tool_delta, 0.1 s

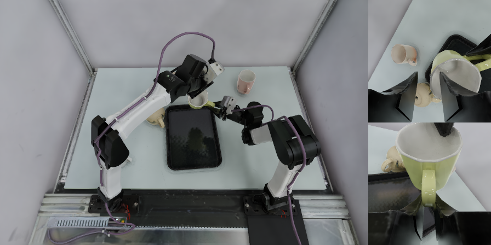R 89 777 555, -89 -5 45, 43 -39 81, 14. L 27 683 585, 37 64 68, 57 42 -70, 35. Camera 947, -2 86 52, 100 2 0

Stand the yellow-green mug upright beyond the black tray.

R508504501499503496486 L494503498499496501501
